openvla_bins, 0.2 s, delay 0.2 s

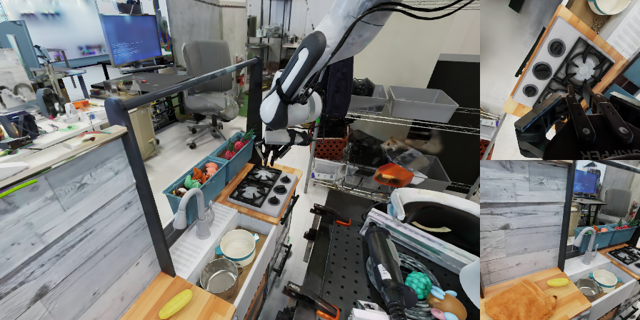R 110 11 897, -10 79 60, -99 0 -16, 22. Camera 644, 0 -86 -52

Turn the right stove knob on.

151 128 151 121 156 140 62
